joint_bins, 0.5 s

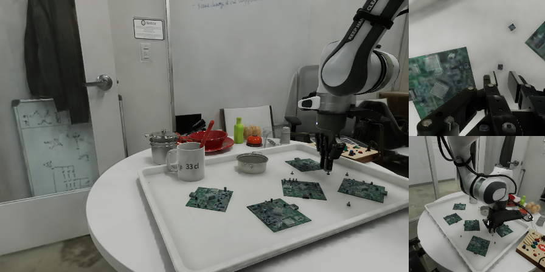R joints -27 32 11 -124 -14 155 -66, 533 -142 35, -1 -1 -100, -88 48 0, 18. Camera 129 497 305, 84 -47 -25, -49 -87 -2

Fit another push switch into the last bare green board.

129 131 126 127 127 132 129 51
